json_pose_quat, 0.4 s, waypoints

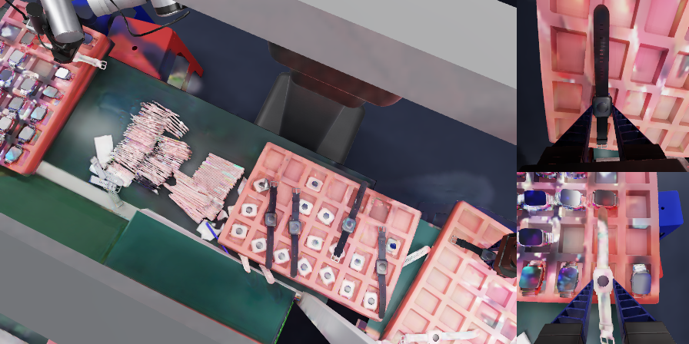R 163 -774 79, 5 -47 -88, -100 -9 -1, 36. L 188 638 33, 2 10 -100, 100 0 2, 37. Camera 453 14 1086, -19 -9 -98, -42 91 0
{"right": {"position": [0.163, -0.774, 0.079], "rotation": [0.160, 0.715, -0.655, 0.184], "gripper": 0.036}, "left": {"position": [0.188, 0.638, 0.033], "rotation": [0.026, -0.707, -0.705, -0.042], "gripper": 0.037}}

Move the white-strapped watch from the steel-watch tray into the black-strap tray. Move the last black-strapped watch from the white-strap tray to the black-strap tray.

{"right": {"position": [0.165, -0.768, 0.102], "rotation": [0.160, 0.726, -0.644, 0.183], "gripper": 0.024}, "left": {"position": [0.189, 0.638, 0.033], "rotation": [0.024, -0.706, -0.707, -0.041], "gripper": 0.024}}
